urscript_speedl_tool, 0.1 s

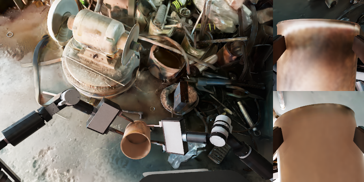R 108 841 133, -73 66 17, 17 42 -89, 70. L -5 841 162, 81 52 -27, 55 -50 67, 69. Camera 950, 5 93 38, 100 -5 0

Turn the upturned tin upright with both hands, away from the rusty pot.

speedl(in_tool([0.031, 0.047, 0.014, -0.33, 0.07, 0.27]), a=5) # right
rq_move(23) # right
speedl(in_tool([0.002, -0.042, 0.051, 0.06, 0.02, -0.48]), a=5) # left
rq_move(26) # left
